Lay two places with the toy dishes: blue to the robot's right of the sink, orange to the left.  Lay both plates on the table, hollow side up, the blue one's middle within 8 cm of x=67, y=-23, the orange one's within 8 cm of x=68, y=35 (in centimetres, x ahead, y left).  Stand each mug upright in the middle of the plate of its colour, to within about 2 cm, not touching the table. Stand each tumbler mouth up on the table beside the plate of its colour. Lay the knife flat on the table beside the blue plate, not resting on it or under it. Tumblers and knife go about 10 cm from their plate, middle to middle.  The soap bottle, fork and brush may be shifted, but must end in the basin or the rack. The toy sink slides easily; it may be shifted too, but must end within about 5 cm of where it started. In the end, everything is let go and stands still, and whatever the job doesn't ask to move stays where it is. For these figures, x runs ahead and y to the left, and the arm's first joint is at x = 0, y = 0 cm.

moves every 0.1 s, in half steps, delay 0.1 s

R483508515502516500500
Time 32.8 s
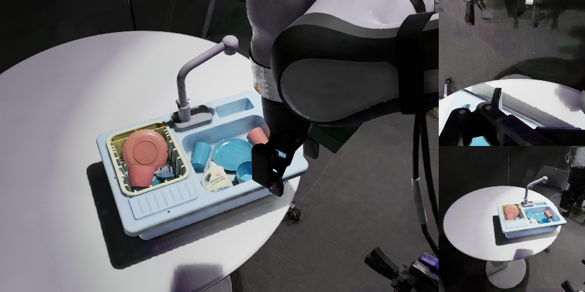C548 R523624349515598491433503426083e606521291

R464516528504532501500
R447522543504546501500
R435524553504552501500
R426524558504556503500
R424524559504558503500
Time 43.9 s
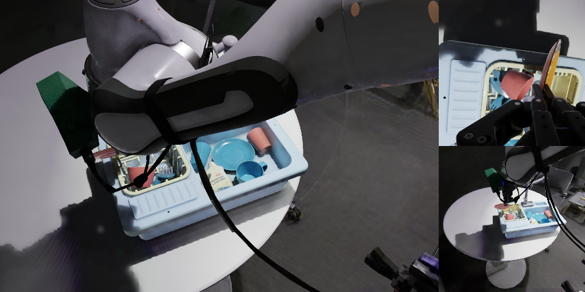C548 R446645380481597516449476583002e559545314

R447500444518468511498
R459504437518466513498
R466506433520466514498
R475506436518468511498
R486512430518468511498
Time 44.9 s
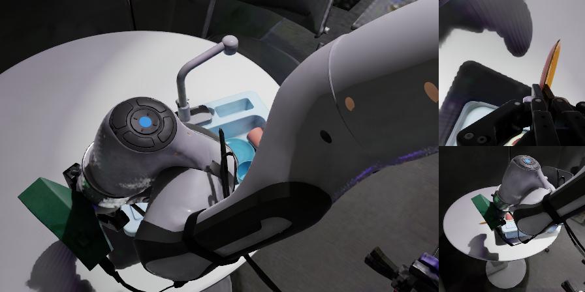C548 R436655352456586524431450553002e559542304

R521528433518478511498
R514538435516480511498
R505530452513484508498
R482546474511488506498
R462560497509492506498
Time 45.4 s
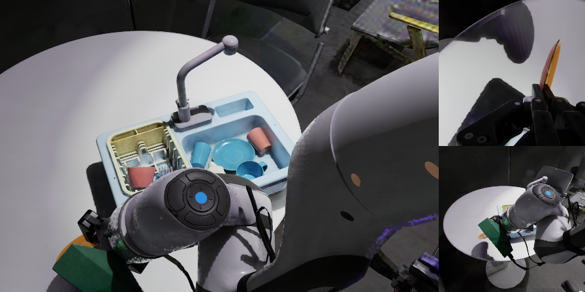C548 R442662337447581524428442538002e557542295

R455556512509496504498
R445564520508498503498
R438562525508500503498
R434552525506500503498
R436548525506500503498
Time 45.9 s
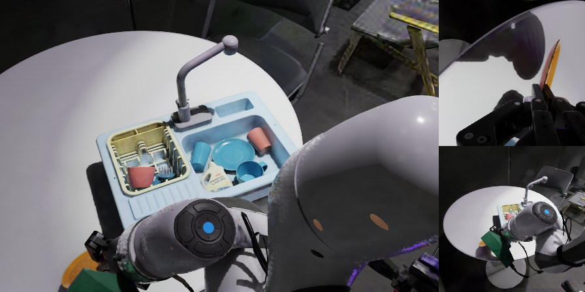C548 R442673335446580524428440535002e551548293

R443542522506500503498
R447536521
R452526520
R454522518
R454520516
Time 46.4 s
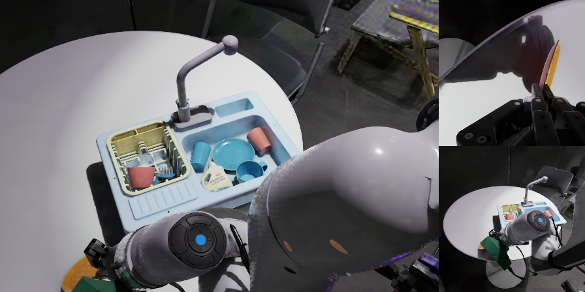C548 R440680336446580525427440534002e546554293

R456522516
R459526515
R461530515
R463530515
R465528514
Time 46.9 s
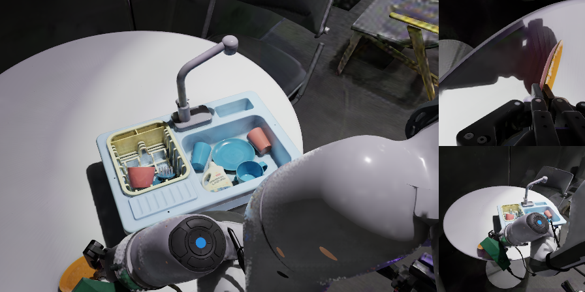C548 R439682336444579525428439534002e545556293

R467526514
R469526515
R469526515
R469526515
R471526513
